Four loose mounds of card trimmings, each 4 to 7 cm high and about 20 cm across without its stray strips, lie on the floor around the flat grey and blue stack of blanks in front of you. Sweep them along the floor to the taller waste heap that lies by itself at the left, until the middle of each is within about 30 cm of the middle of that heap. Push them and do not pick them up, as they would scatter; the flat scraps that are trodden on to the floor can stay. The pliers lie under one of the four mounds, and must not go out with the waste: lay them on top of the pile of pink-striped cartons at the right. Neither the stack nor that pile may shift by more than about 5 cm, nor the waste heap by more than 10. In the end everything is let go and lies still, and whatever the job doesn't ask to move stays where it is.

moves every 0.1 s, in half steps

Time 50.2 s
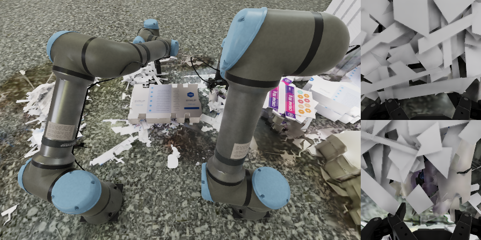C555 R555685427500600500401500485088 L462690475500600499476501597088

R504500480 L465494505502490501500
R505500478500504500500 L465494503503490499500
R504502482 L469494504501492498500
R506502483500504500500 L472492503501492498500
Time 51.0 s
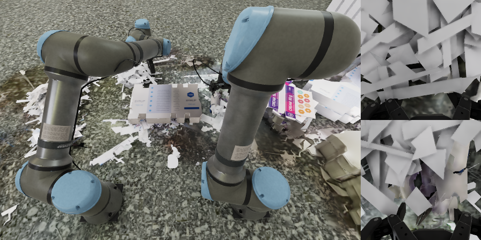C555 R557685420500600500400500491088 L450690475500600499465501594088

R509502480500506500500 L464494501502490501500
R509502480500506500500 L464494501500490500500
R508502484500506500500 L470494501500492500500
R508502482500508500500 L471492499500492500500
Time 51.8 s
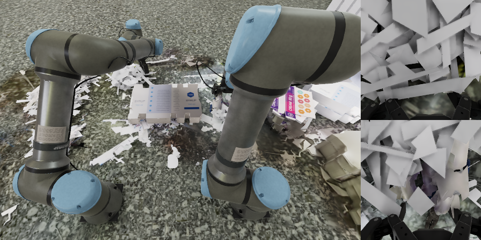C555 R561685413500600500400500501088 L439689474500600499455501589088

R513500479500510500500 L467494498500492500500
R511502478500510500500 L465494497500492500500
R508502482500508500500 L472494497502492501500
R508502482500510500500 L470492494502492501500
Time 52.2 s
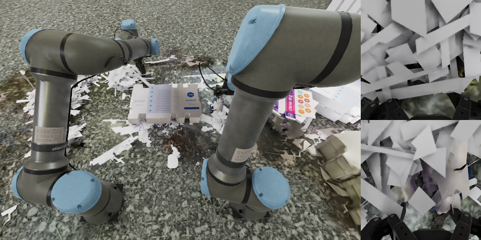C555 R563685410500600500400500507088 L433690473500600499450501587088

R509500480500510500500 L470492494502492501500
R511502478500512500500 L466492493500492500500
R511502478500510500500 L466494493500492500500
R509502478500512500500 L467494491501492498500
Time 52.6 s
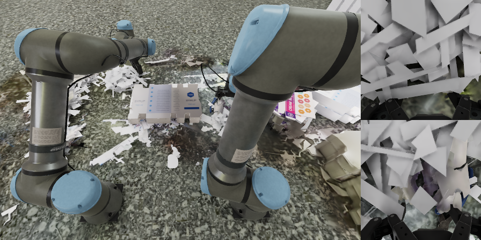C555 R565685406500600500401500513088 L428690472500600499446501584088

R510502476498512499500 L465494491503492499500
R509502478498512499500 L466492493503490499500
R509502480500508500500 L470492494502492501500
R507502479500508500500 L473494491
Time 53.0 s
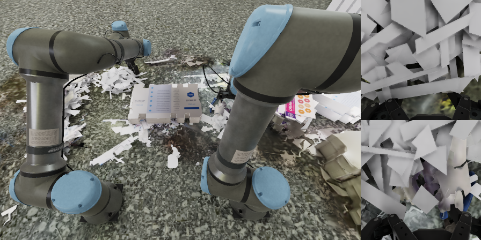C555 R566685402500600500402500520088 L422689470500600499442501581088

R507502479500510500500 L473494487500496500500
R508502477500512500500 L469494485
R506502475500512500500 L469492485
R506500477500512500500 L470494484502498501500
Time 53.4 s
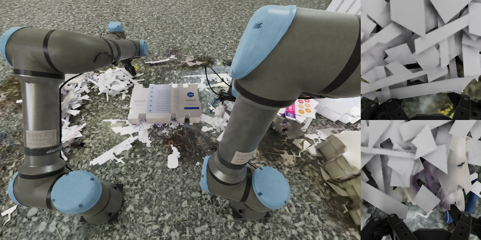C555 R568685398500600500404500526088 L417690467500600499441501580088

R506500477500512500500 L472492484
R508502475500510500500 L469494485502496501500
R507502479500508500500 L474494489
R504502480500510500500 L473494487
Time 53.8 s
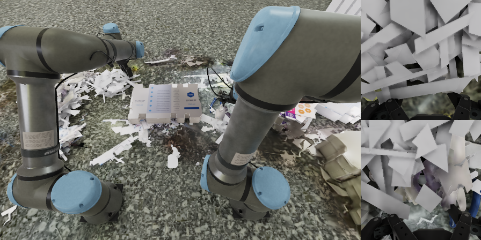C555 R569685395500600500405500532088 L413690465500600499439501579088

R503502478500510500500 L474492483
R504502476500512500500 L471492480
R504502476500510500500 L472494482
R504502476500512500500 L472494482
